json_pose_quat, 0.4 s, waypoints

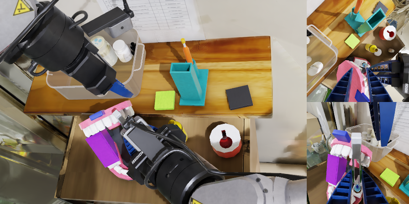R 395 73 80, 58 74 -34, 79 -61 0, 17. L 456 81 144, 0 -30 -95, -66 -72 22, 30. Camera 151 -195 717, 42 31 -85, 14 -95 -28
{"right": {"position": [0.395, 0.073, 0.080], "rotation": [0.251, -0.735, -0.360, -0.517], "gripper": 0.017}, "left": {"position": [0.456, 0.081, 0.144], "rotation": [0.141, 0.926, -0.346, 0.054], "gripper": 0.030}}

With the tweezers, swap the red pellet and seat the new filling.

{"right": {"position": [0.395, 0.072, 0.075], "rotation": [0.251, -0.736, -0.359, -0.517], "gripper": 0.010}, "left": {"rotation": [0.140, 0.926, -0.346, 0.054]}}
